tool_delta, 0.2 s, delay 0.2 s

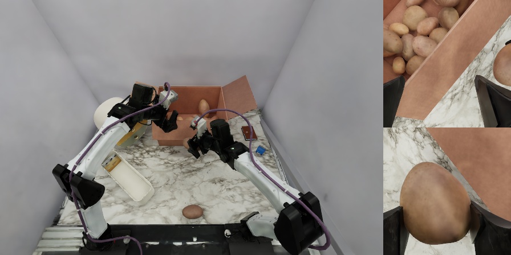R 9 632 399, -70 48 52, 60 1 80, 68. L -104 557 486, 61 59 52, 64 1 -77, 92. Camera 851, 0 78 62, 100 0 0

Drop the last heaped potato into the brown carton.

R549535472491499503459 L481542480492493501501
